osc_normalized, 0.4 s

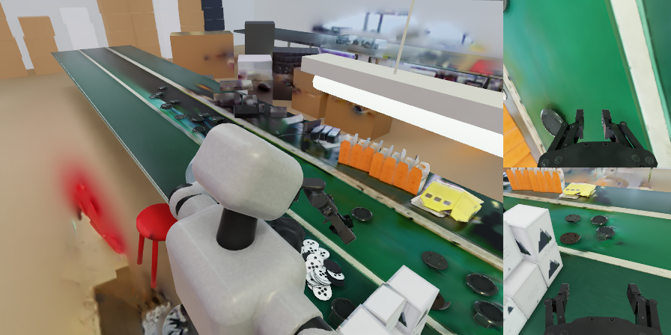R 259 -443 225, 90 34 -28, 35 -94 -1, 72. L 575 114 66, 56 -24 -79, -72 33 -61, 23. Camera -211 -349 868, 50 70 -52, 81 -58 0

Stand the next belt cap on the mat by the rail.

[0.000, 0.000, 0.000, 0.000, 0.000, 0.000, -1.00, 0.247, 0.140, -0.009, -0.015, -0.017, 0.151, 0.35]
